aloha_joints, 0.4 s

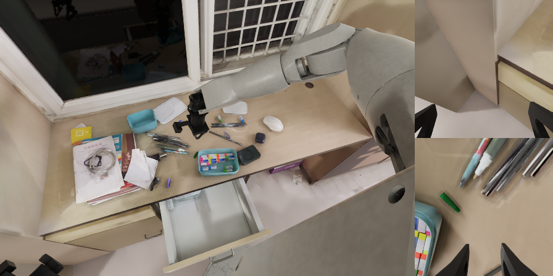R joints -52 -65 90 83 -33 -37 35, 508 -425 88, 6 11 -99, 82 -57 -2, 31. L joints -5 8 -1 -97 1 40 0, 607 271 153, 80 5 -60, -3 -99 -12, 89. Torso joints -203. Base. Head -57 57. Camera 183 -18 866, 29 -45 -84, -84 -55 0
[-0.081, 0.136, -0.015, -1.695, 0.009, 0.693, 0.001, 0.99, -0.909, -1.132, 1.571, 1.445, -0.581, -0.652, 0.603, 0.35, -0.203, 0.000, 0.000, 0.000, -0.990, 1.003]

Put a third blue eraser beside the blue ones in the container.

[-0.081, 0.136, -0.015, -1.695, 0.009, 0.693, 0.001, 0.99, -0.981, -1.058, 1.604, 1.286, -0.470, -0.529, 0.748, 0.35, -0.203, 0.000, 0.000, 0.000, -0.989, 1.004]
